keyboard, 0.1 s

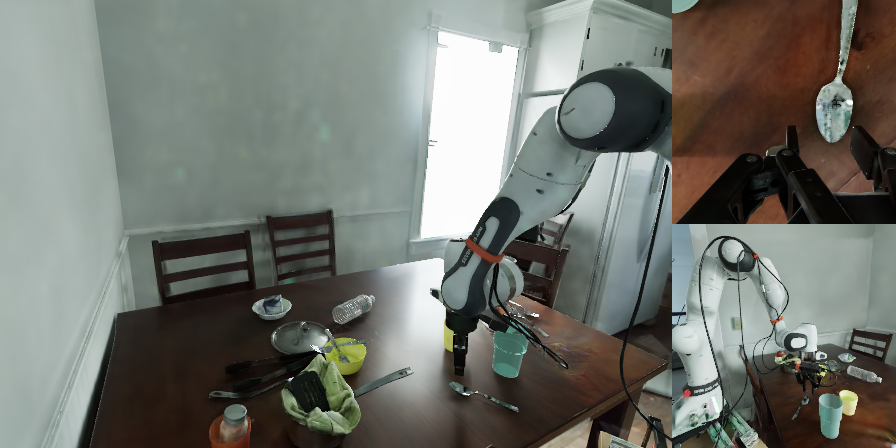R 337 557 763, 9 100 1, -36 4 -93, 44. Camera 622, 1 24 97, 100 -3 0

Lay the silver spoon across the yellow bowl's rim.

> d7 f2 s3 e1 x1
